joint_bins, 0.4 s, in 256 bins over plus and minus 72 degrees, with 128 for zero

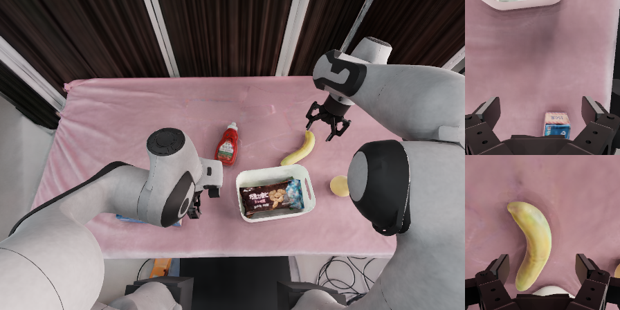R joints 0 33 -8 -101 15 113 -27, 572 -281 94, -31 21 -93, -56 -83 0, 68. L joints -15 -20 -7 -163 -10 140 27, 309 115 149, -8 -5 -100, -99 -6 8, 82. Camera 140 -3 874, 39 3 -92, 4 -100 -1

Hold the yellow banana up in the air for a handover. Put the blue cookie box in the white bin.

128 128 128 128 128 128 128 204 146 123 149 118 141 127 161 216
